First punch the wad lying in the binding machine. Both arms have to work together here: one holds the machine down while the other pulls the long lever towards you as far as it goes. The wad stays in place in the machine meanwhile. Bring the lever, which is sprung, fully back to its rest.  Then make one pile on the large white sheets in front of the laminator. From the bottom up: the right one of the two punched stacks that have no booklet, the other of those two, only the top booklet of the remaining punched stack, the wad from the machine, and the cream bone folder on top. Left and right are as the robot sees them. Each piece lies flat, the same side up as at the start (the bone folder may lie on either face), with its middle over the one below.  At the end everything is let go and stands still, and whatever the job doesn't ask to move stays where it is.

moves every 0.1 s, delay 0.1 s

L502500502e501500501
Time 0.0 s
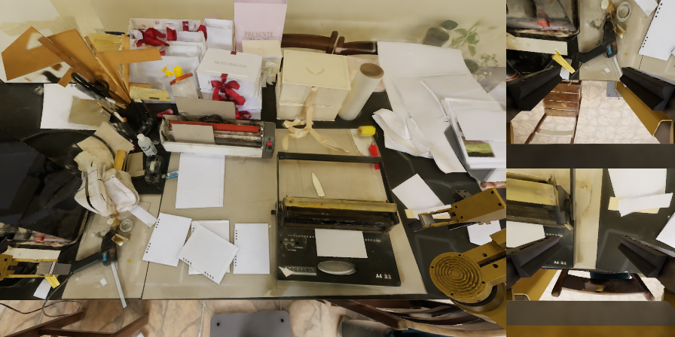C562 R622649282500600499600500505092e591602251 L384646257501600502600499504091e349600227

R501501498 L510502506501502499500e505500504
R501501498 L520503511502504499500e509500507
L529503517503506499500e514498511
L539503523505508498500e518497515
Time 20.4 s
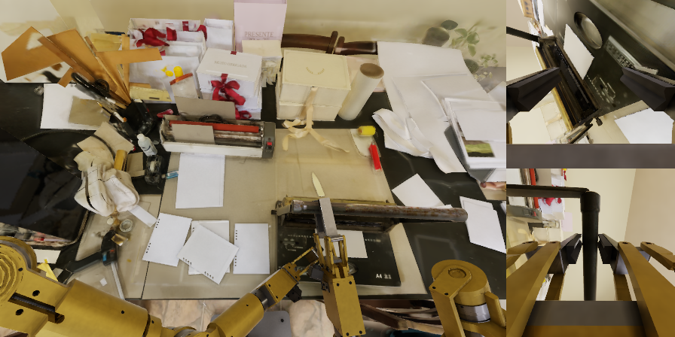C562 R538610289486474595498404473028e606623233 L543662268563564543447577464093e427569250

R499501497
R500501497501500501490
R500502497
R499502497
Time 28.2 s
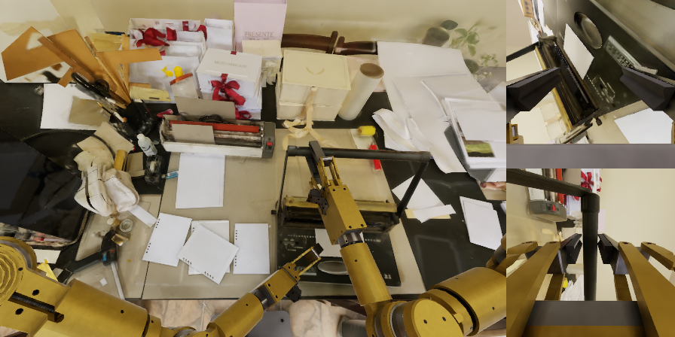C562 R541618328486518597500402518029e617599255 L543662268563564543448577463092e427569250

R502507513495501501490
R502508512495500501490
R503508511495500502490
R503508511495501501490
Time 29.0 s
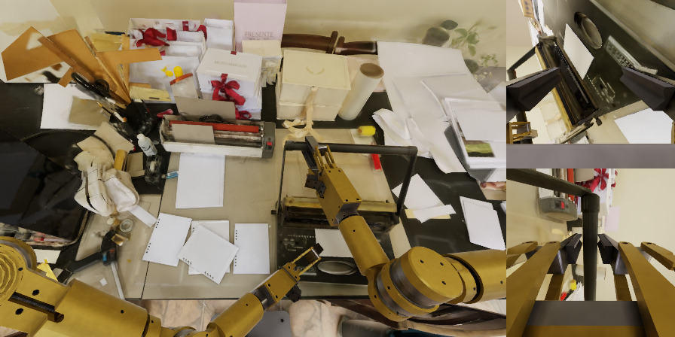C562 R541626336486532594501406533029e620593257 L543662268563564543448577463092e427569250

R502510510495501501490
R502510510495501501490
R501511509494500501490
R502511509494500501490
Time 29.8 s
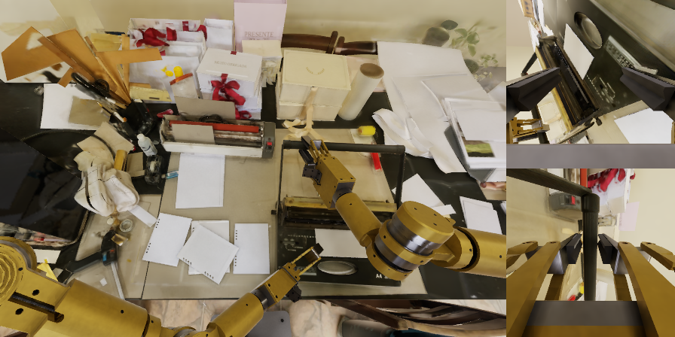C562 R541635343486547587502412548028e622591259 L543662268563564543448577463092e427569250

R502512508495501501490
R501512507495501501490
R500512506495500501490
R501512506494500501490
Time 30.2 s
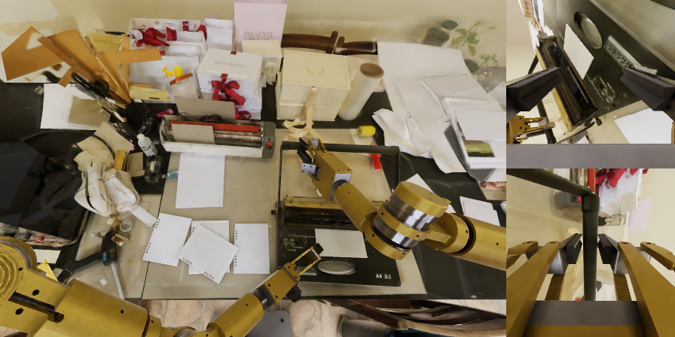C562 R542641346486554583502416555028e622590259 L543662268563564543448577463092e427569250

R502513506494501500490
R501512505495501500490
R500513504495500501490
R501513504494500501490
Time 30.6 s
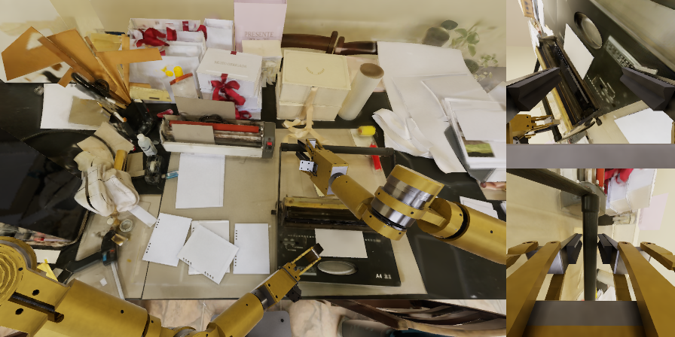C562 R542647347486561578502421562028e621589259 L543662268563564543448577463092e427569250

R501513504494500501490
R500513504495501501490
R501513504495501500490 L499499499
R499513502494500501490 L499497499
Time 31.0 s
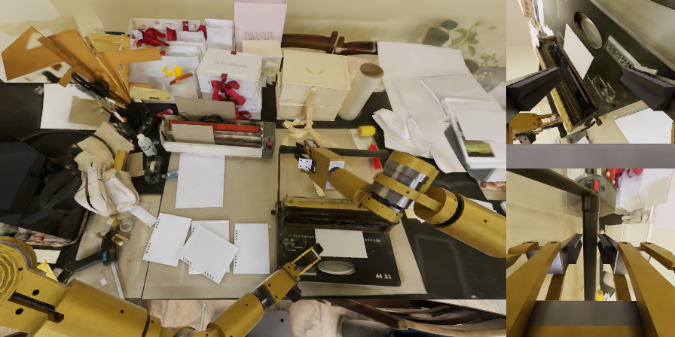C562 R542653349485567573503427568028e620589259 L543662268563564543448577463092e427569250

R500513502494500501490 L499496500
R501514502495500501490 L500496500
R500513501495500501490 L500495501500500500460
R500514501494501500490 L500494501500500500460
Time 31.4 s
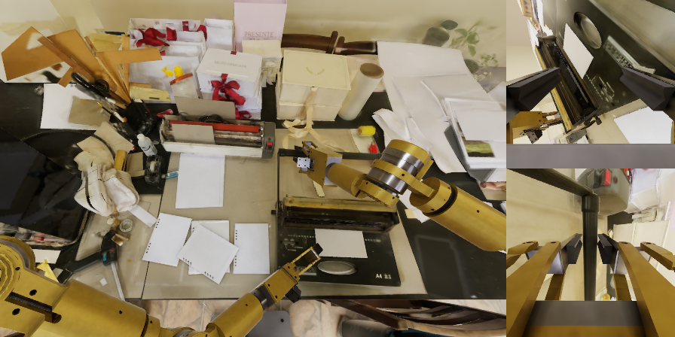C562 R542659349485573567503433574028e619589259 L542661267563565543447576463087e427568251

R500513501495501500490 L500494500501500500460
R498506500498500501516 L501495500501500500460
R500501500500500501516 L501496500500500500460e497501501
R501495496500500500515 L500496500500500500469e496501501
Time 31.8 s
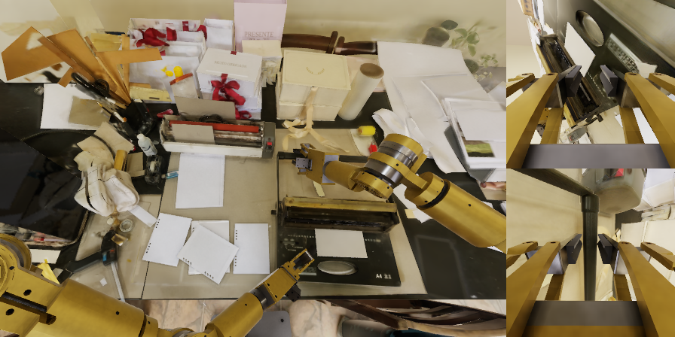C562 R541663349485576563504437578034e617589259 L542659268563565544447576463022e426567251

R501491492500500500505 L500497500499500500488
R501490494 L500498500
R502491494 L500498501
R503490492 L500498501
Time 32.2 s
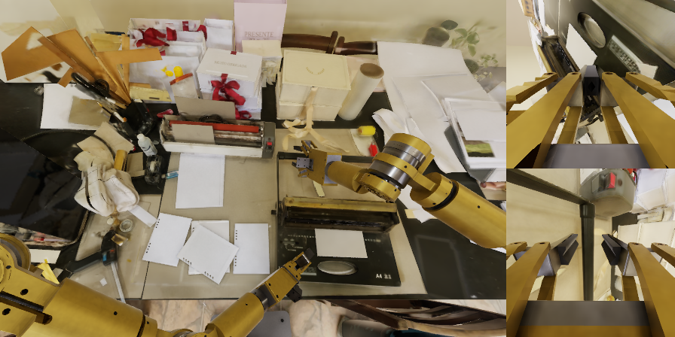C562 R541659347484576563504436577043e618588260 L542659268562565543447576463000e426566251

R503489492 L500498500
R502488492 L500498500
R502488492
R504488494 L500498500
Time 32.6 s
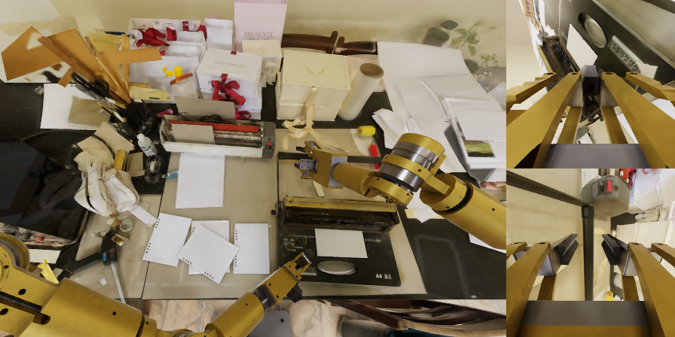C562 R542654343484576563504436577043e621586260 L542658268562565543447576463000e426566251

R507488496
R508487497
R508487497 L500499501
R508488497 L500498500
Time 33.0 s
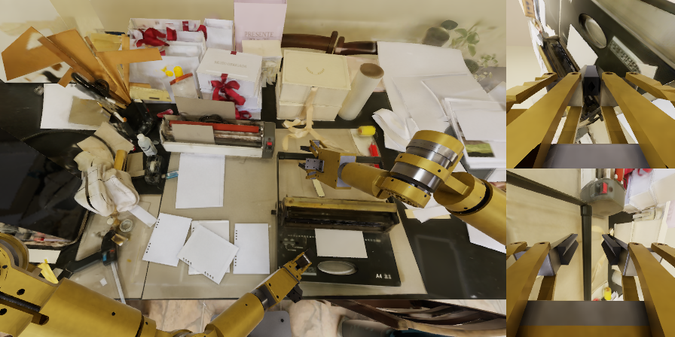C562 R544650341484576563504437577043e624584261 L542658268563565543447576463000e426566251

R509488497
R509487497
R508488498 L500499500
R507489498
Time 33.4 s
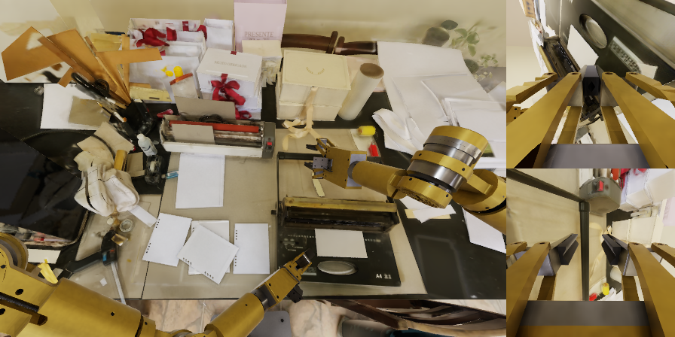C562 R548645339484576563504437577043e628582261 L542657267563565543447576463000e426565251

R507488497 L500499500
R508487497
R508487497 L500499500
R508488497 L500498500
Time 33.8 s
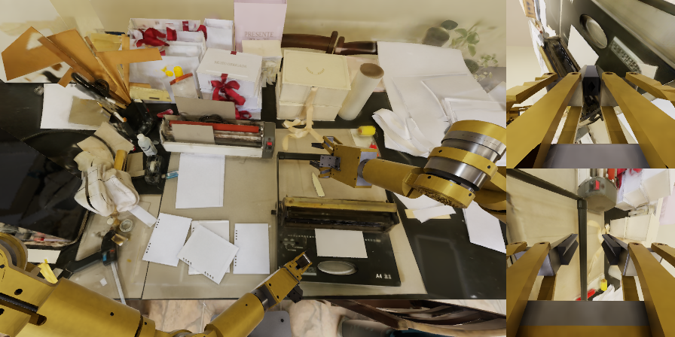C562 R551641338484576563503437577043e630580262 L542657267563565543447576463000e426565251

R508489498
R507490498
R506490498 L500499500
R505491498
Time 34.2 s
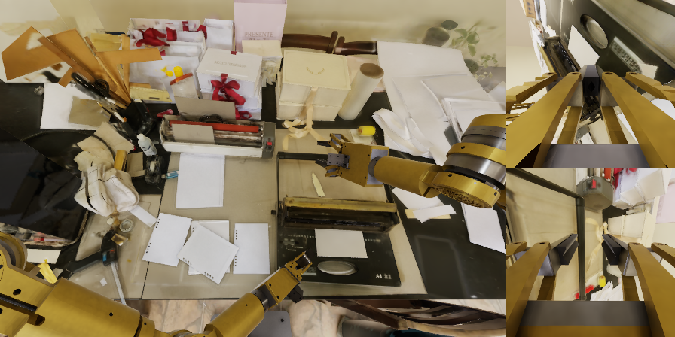C562 R554636337484576563504437577043e633577262 L542657267563565543447576463000e426565251

R505492499
R504494499
R504494499 L500499500
R504494499
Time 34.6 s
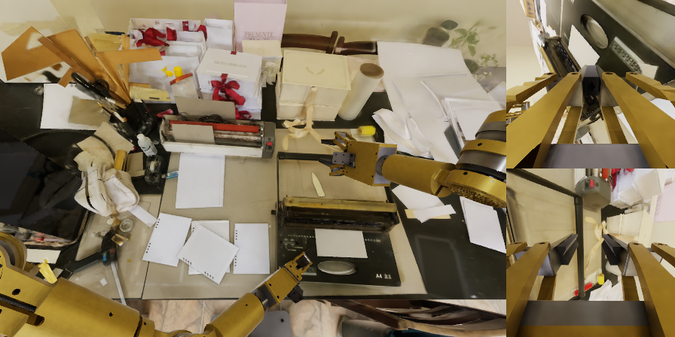C562 R555634336484576563504436577043e635576262 L542656267563565543447576463000e426564251

R504495499
R503496499 L500499500
R502496499
R502496499 Le498505500
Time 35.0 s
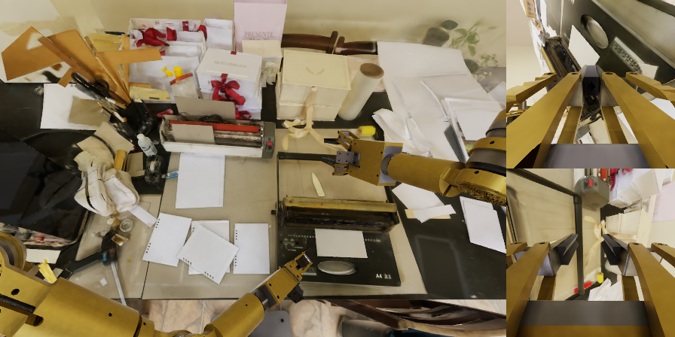C562 R557632335484576563504436577043e636575262 L542656267563565543447576463000e426564251

R503497499 Le498505500
R502497499
R502497499
R501497500
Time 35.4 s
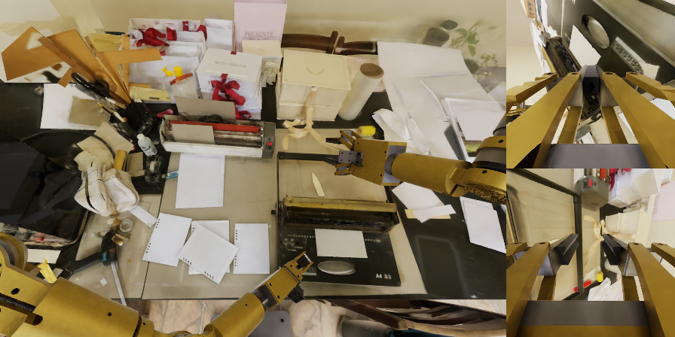C562 R557631335484576563504436577043e637574262 L542655268563565543447576463000e425565251

R502498500 L500499500
R502498500
R502498500
R501497499
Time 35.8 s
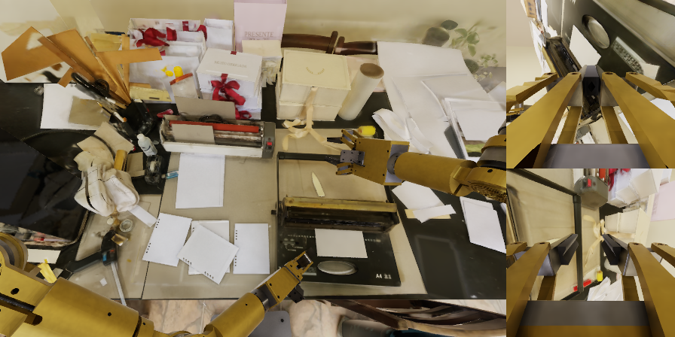C562 R558630335484576563504436577043e637574262 L542655268563565543447576463000e425565251

R501497499
R501498500
R502498500
R502498499
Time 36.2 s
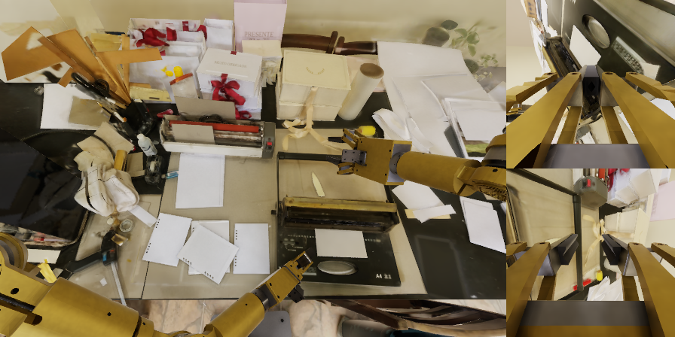C562 R558629335484576563504436577043e637573262 L542655268563565543447576463000e425565251

R502498499
R501498500
hold
hold
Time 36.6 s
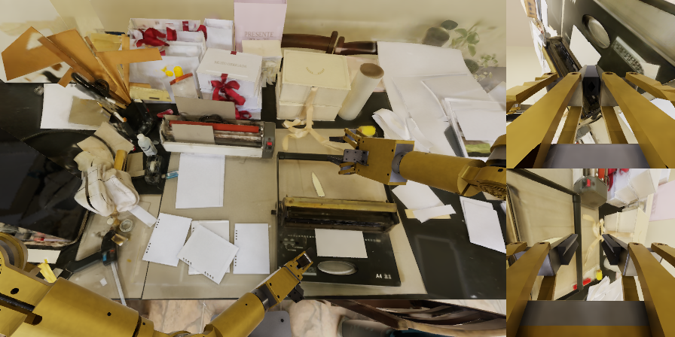C562 R559628334484576563504436577043e638573262 L542655268563565543447576463000e425565251

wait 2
L502500498500501499500e499505500
L507499490500502498500e497513500
L511500481499503496500e495525499
L515499473497504494500e491536497
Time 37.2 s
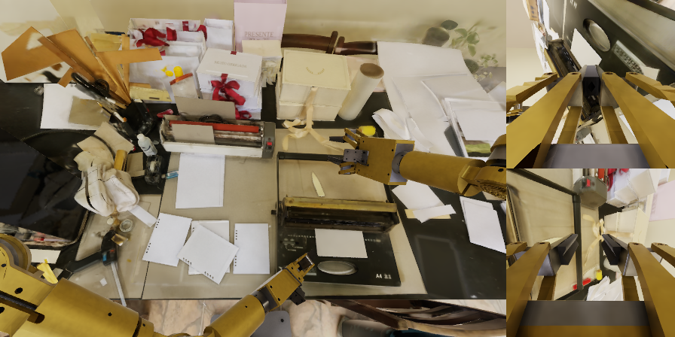C562 R559628334484576563504436577043e638573262 L544655265565563542448577464000e424569251

L515498471497503492500e487546494
L513495473497502491500e484555489
L509495478497501491500e480561483
L502496489497497490500e477564477
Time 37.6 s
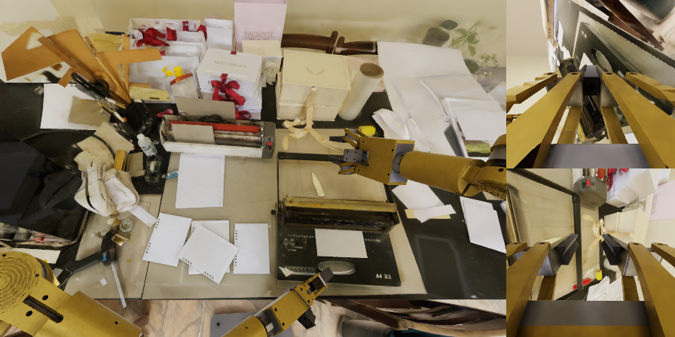C562 R559628334484576563504436577043e638573262 L551651254575555537455583467000e419588247

L492500499498494491500e474565469
L481506509499491494500e472563462
L469514518499489496500e470559456
L458522523500487498500e467553452
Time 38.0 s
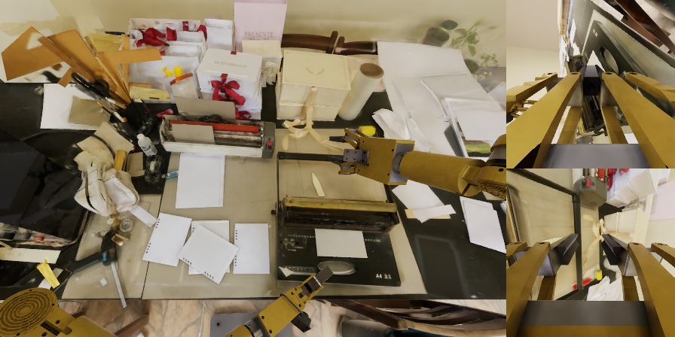C562 R559628334484576563504436577043e638573262 L547648257577545545468588465000e409613234

L447531526500485502500e468546449
L442537524500486505500e470539448
L440539520500487506500e471531450
L440539515499488507500e474523455
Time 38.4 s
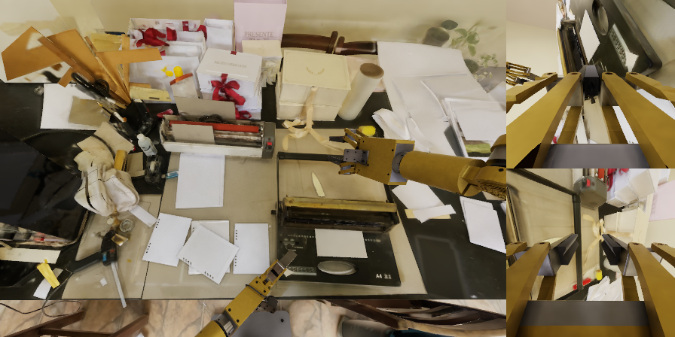C562 R559628334484576563504436577043e638573262 L526658268565546560473589462000e398630215

L447535510499490507500e478516462
L459527506500493506500e484511471
L475517502500496504500e490506482
L490508499e496502493
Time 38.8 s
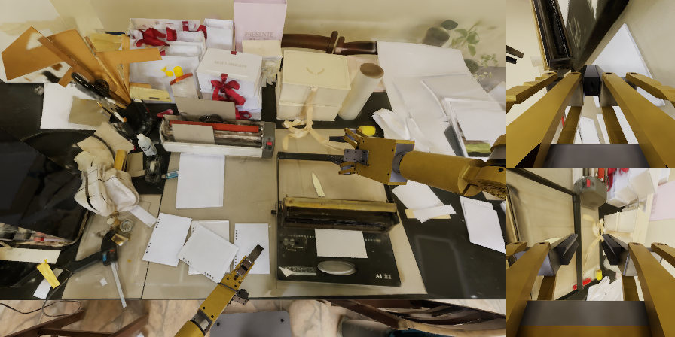C562 R559628334484576563504436577043e638573262 L507670272553551568470586459000e391637201

L498502499
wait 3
L500501500
L500502500
L500503500
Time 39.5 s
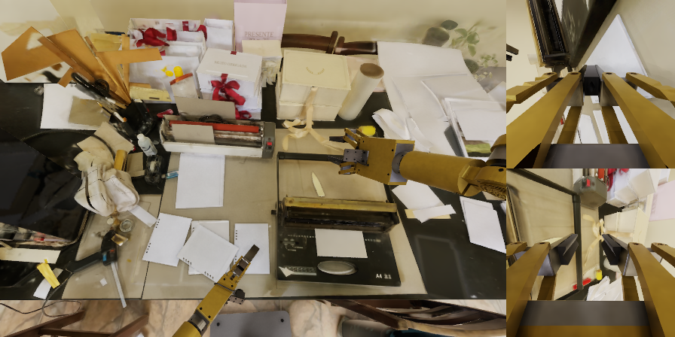C562 R559628334484576563504436577043e638573262 L505671272552551569470586459000e390637199

L500502500
L500502500
L500502500
L500503500
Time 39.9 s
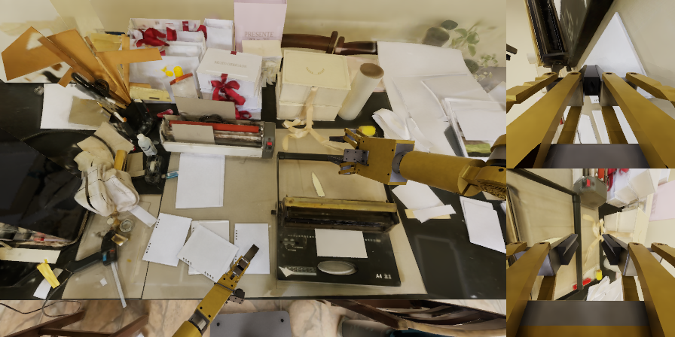C562 R559628334484576563504436577043e638573262 L505672272552551569470586458000e390637199

L499502500
L499502500
L500503500
L500503500
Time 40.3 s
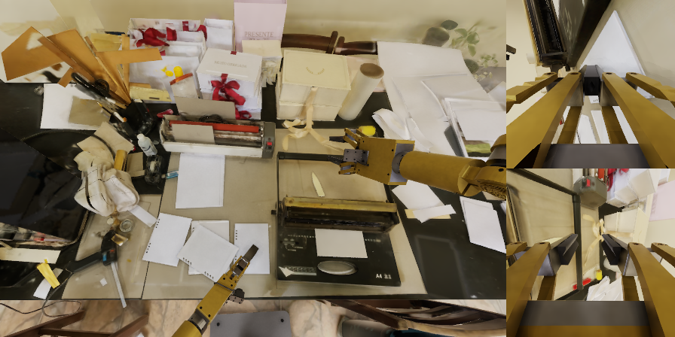C562 R559628334484576563504436577043e638573262 L505673272552551569470586458000e389637199

hold
L500502500
L500502500
L500503500
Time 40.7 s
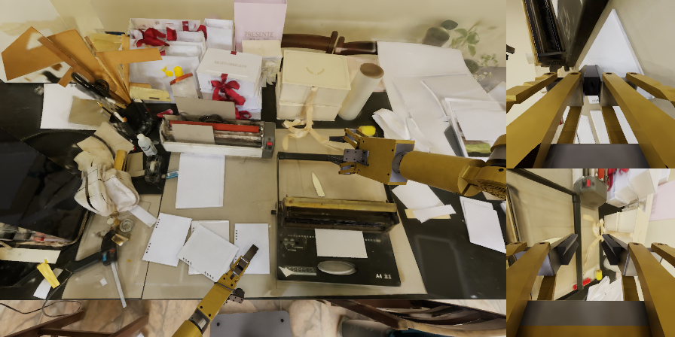C562 R559628334484576563504436577043e638573262 L505673272552551569470586458000e389637199

L500502500
L500502500
L500502500
L500500500
